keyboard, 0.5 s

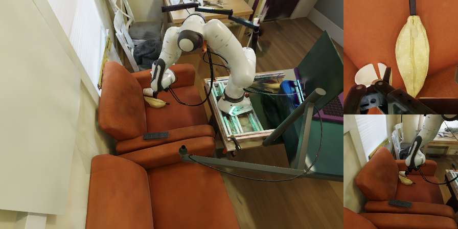R -115 1113 921, -8 100 4, -34 1 -94, 88. Camera 1278, 0 84 54, 100 0 0

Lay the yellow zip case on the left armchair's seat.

> a1 f9
